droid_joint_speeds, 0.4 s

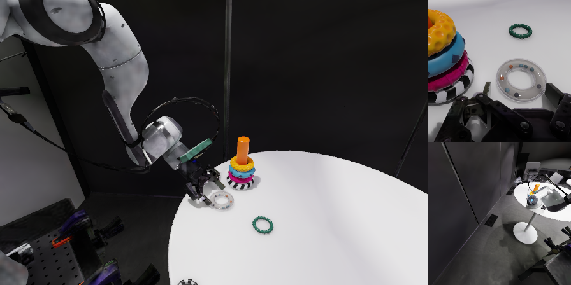R joints 10 44 -1 -114 -80 125 -25, 574 -91 14, 21 -81 -55, -97 -24 0, 88. Camera 186 -487 528, 60 64 -48, 72 -69 -1

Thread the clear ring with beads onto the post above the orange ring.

[-0.01, 0.02, -0.01, 0.01, -0.01, 0.01, 0.00, 0.00]
